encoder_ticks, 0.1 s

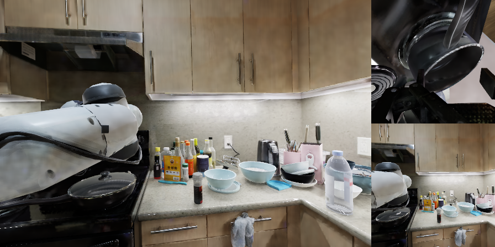R joints -5 76 85 -80 -35 106 -33, 395 589 215, -53 40 -75, -85 -30 44, 75. Camera 2 -290 396, 93 37 -1, 37 -93 -3
1990,2908,3017,1140,1647,3258,1670,75

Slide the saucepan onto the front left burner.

done
